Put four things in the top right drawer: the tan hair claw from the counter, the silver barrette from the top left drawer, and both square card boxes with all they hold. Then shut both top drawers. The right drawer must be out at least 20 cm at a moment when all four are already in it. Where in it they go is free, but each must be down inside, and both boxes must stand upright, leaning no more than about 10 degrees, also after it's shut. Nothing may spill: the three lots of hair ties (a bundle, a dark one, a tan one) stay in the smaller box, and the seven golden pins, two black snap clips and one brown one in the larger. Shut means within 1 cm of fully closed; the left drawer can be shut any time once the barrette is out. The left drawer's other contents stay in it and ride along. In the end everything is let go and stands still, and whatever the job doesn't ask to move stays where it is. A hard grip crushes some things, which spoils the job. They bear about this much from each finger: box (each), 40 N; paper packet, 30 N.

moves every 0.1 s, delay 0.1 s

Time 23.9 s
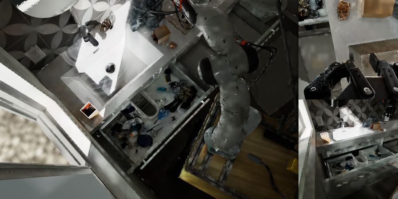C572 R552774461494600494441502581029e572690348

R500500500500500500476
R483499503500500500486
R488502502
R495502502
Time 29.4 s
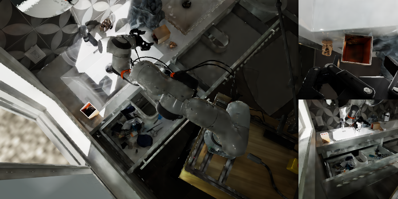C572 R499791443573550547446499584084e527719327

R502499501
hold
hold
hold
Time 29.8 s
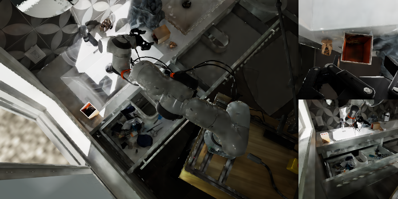C572 R499791443573549547446499584084e527719327

hold
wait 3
R503501501502500501500
R506502502504500502500
R509502502505500503500
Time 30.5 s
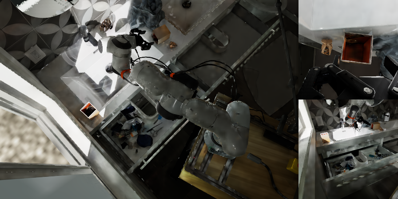C572 R500791444573549547446499584084e527719327

R510503502507500504500
R510503501507500505500
R510503501506500505500
R510502501505500504500
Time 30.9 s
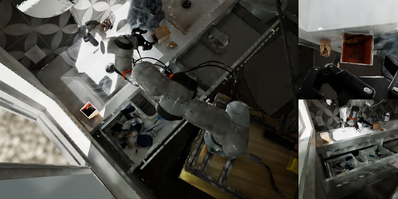C572 R502792445573548549446495584084e526719326

R510501501504500504500
R510501502504500504500
R509501502504499504500
R508500501504499503500
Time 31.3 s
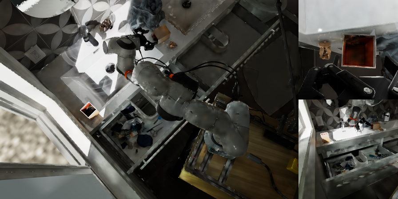C572 R504793446572548550447492584084e527718325

R507500501503499502500
R507500501503499502500
R507500503503499502500
R508501504503498502500
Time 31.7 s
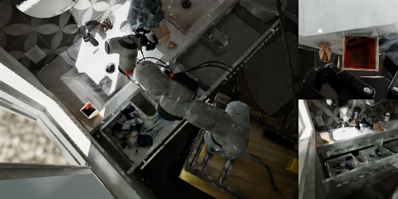C572 R506795447572548550447491585084e527718325

R508501505502498502500
R508501505502499502500
R508501505502499502500
R508502506502499502500
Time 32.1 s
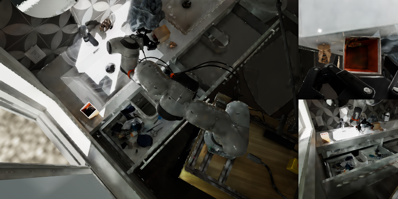C572 R509796448572548550447491585084e527717326

R508502506502499502500
R508503507502499502500
R508503507503498502500
R507503507503498502500
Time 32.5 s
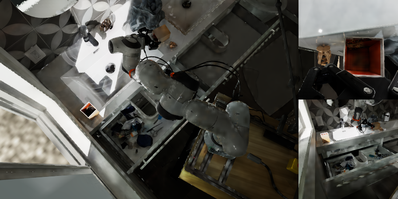C572 R511797449572548550448491585084e527717326

R505501505503498502500
R503500504502499502500
R501499503502499502500
R501498503502499502500
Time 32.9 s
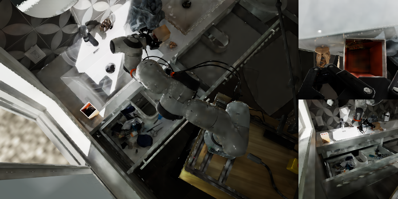C572 R512798450572548550447491584084e527717326

R500498502502499502500
R500498502502499502500
R500499501502499502500
hold
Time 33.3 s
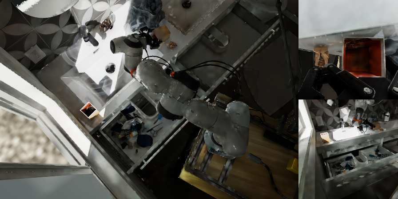C572 R512797451572547551447490584084e527717327

R500501498
R500500498
hold
hold
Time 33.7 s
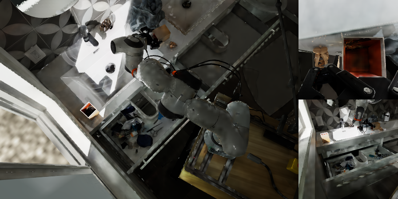C572 R512797451571548552446488584084e528716327

hold
hold
hold
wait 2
R500501501500500500460
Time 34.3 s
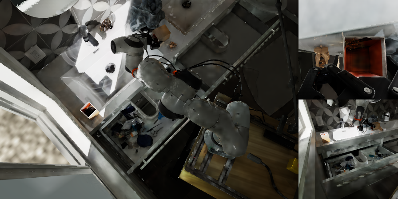C572 R512797451571548552447488584084e529715327

R500501501500500500460
R500501501500500500460
R500501501500500500460
R500501501500500500460
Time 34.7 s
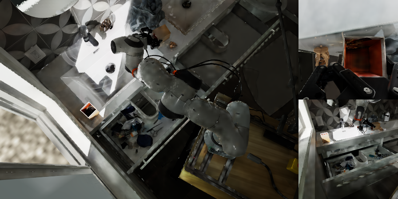C572 R512797451571548552447488584072e529715327

R500501501500500500460
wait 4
R499490500497499505490
R499480500493499510490
R499468498489499515490
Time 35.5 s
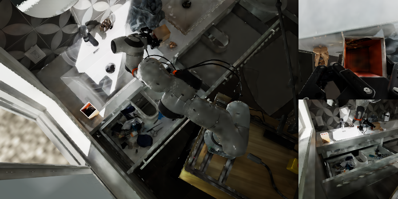C572 R512797451570549552446488583072e529714327

R500458495484499519490
R500454491482498522490
R499455488480498523490
R503465486480497523490
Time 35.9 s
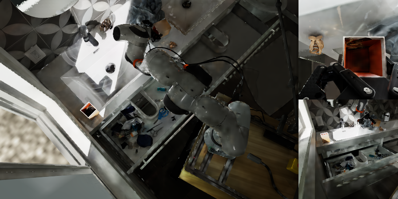C572 R512786454561564547448487584072e536704329

R506474486480497523490
R511485487481497523490
R515492488481497522490
R516496489482496522490
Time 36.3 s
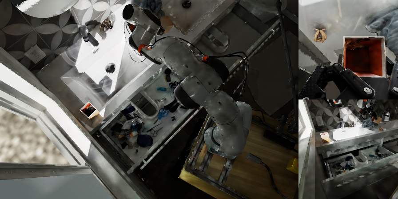C572 R514777454544582536450490586072e548693331

R516497489482496522490
R515496489482496523490
R515495489482496523490
R514493490483496523490
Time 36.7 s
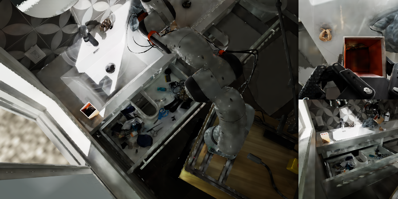C572 R520775454525594522450493586072e557688335

R514493489483496523490
R515493488483496522490
R515493487482496522490
R520494487483495521490
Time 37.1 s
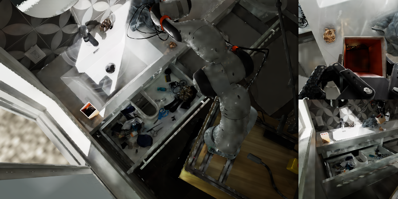C572 R527774455504600509450494587072e565686338

R524494489484494520490
R532496490486493517490
R538498491487493515490
R543500490489492513490
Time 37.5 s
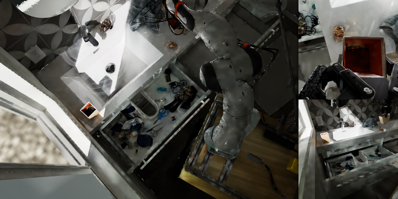C572 R538773454487599495448498586072e572685342

R546502490490492512490
R553504490491492511490
R558506490491491510490
R563509491491491510490
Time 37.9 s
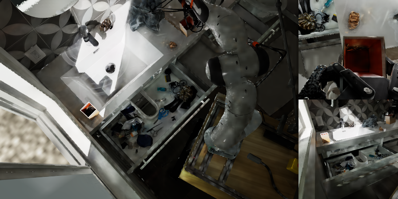C572 R555774453479597486443500582072e579685345

R565511492492491511490
R566513494492491511490
R566513496492491510490
R564517498492492509490
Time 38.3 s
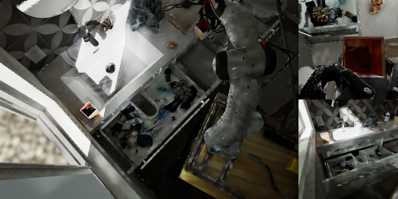C572 R578777450473593477438501578072e586686349

R562522500493492509490
R558532501494493508490
R555540502494493507490
R549550502495494506490
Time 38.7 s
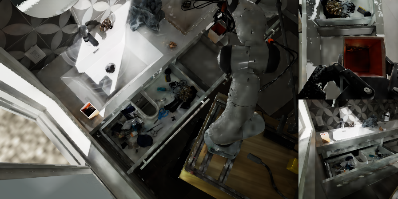C572 R602785448468590470433501574072e593693357

R543556502496495505490
R536563502497496505490
R531566503498497504490
R527570505499497503490
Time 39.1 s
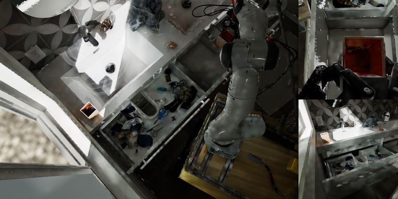C572 R616800446466588466431502572072e598701364

R524572505500498502490
R519571506500498502490
R515568506501498502490
R510562507501498503490
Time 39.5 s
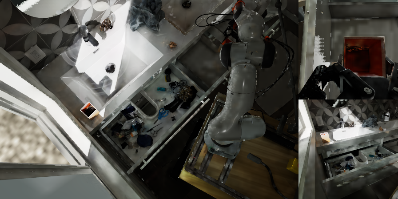C572 R624821445467587464431503572072e601711371

R507557508501499503490
R503550508
R501545508
R499540508
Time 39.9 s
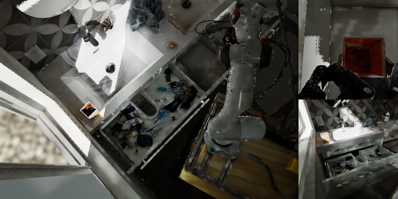C572 R628838445466587464431503572072e604721375

R498536507
R497533507
R497530507
R496527506
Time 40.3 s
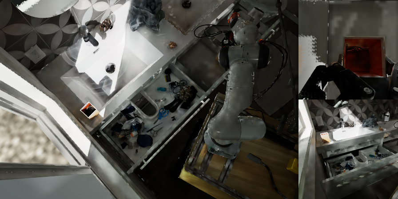C572 R628848446466587464430503572072e605728377

R497525506
R497522505
R497521505
R496521505
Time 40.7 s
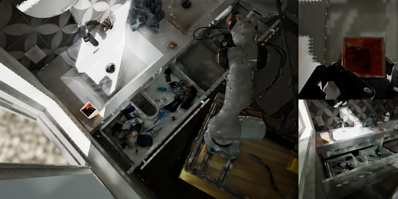C572 R628854446467587464430503572072e606732378

R496521505
R496517505
R496512504
R496508504
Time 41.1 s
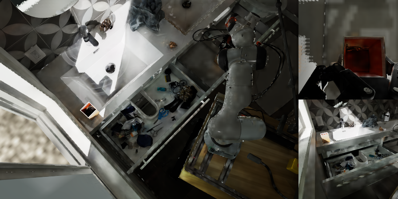C572 R628858446467587464430503572072e606735379

R496505504
R496504504
R496504503
R497504502
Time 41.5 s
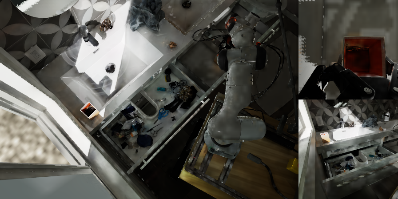C572 R628859447466587465430502572072e607736379

R498503500
R499502499
R499502498
R499502498
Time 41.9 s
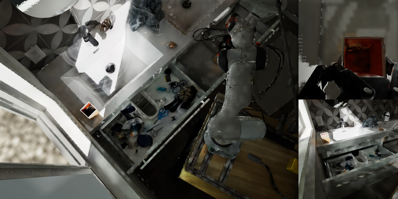C572 R627859448465587466430500571072e607737379

R499502498
R499502498
R499502498
R499502498
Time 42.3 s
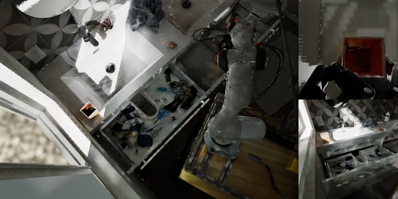C572 R627859448464587465430500571072e607738379

R499502498
R499502498
R499502498499499499514
R499502498499499499513
R499502498499499499513
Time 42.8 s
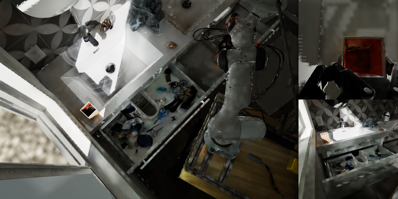C572 R627860447464587465430500571077e607738379

R500501498500500499508
R502497501
R503494502
R503494503
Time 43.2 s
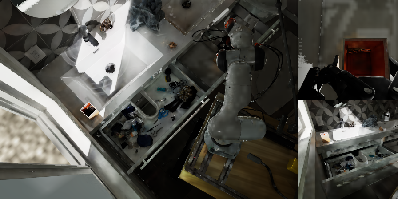C572 R627861447465586464429501571084e606739379

R501495502
R499495501
R499496500
R499497499
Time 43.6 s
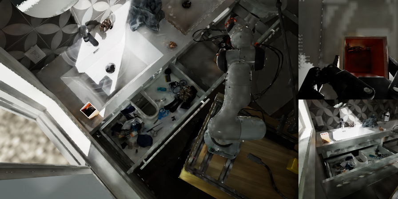C572 R628860447466587464429501571084e607738379

R499481498
R498465497
R498446497
R497432495
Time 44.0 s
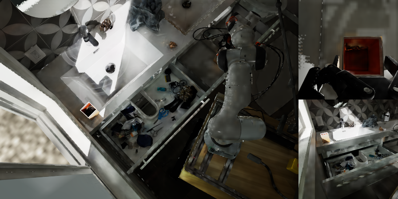C572 R628856449465587466430500571084e606735379

R490427490499500499500
R484427485499500498500
R470435478501500494500
R457441473502501492500
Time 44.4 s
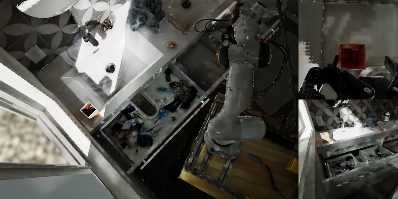C572 R625836451465589469430497571084e602721375

R444447470504503488494
R435449467506504486494
R430450465508504486492
R430449463509504486500
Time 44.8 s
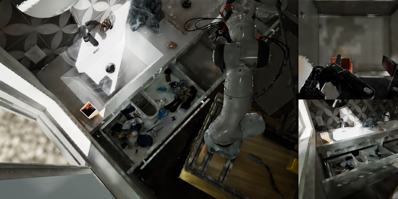C572 R609820447473593476431499573078e590702364

R432448464510504486495
R435447465511505486500
R435447469511505487495
R434447473511504488500
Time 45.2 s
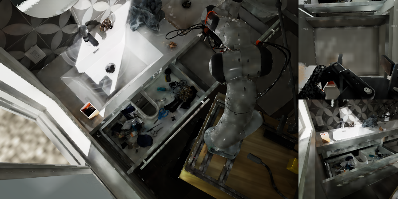C572 R587806440486598486433501575072e581684345

R432451481510504489500
R431455488510504490500
R436464498508504492500
R441471505507503494500
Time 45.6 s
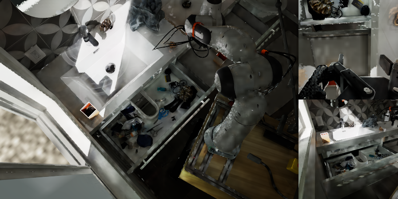C572 R563793433495600495435501576070e582676330

R450479511505503495500
R457483517504502495500
R465487521503502495500
R470490522502502495500
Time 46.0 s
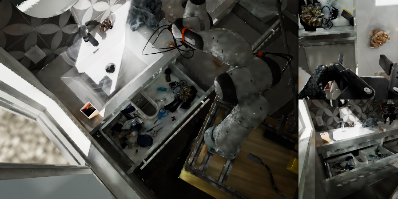C572 R545787432496600499436498577070e580675327

R475493521500502495500
R477495520500502495500
R479495518500502495500
R480496517500502496500
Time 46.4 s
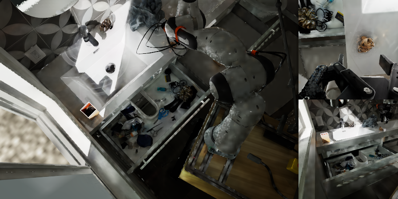C572 R538785435497600501436498577070e576676328

R486496514499502497500
R492497512499502497500
R496497511499502497500
R497497510499502498500
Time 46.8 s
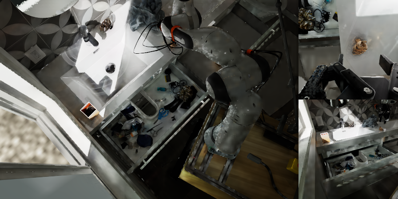C572 R534785436499600501436499577070e574678330

R497497509499502498500
R497497509499502498500
R498497509
R498498508
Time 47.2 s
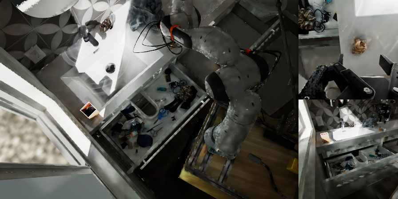C572 R534785437500600500437500577070e573679330

R499499506
R500499503
hold
hold
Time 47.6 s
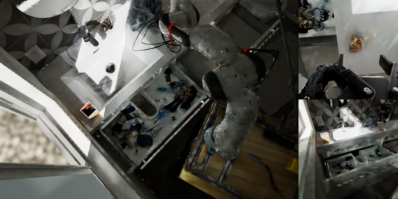C572 R533785439501600500437501578070e571680332

R500499498
R500499497
R500499497
R500499498
R500499498
R500499498
R500499498
R500499498
R500499498
R500499498
R500499498
R500500498
R501501498
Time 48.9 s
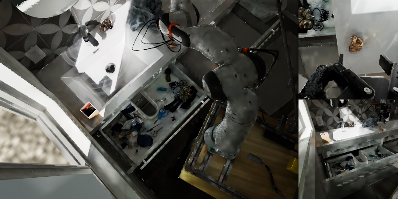C572 R533784439501600500437500578070e571680332

R501501498
hold
hold
hold
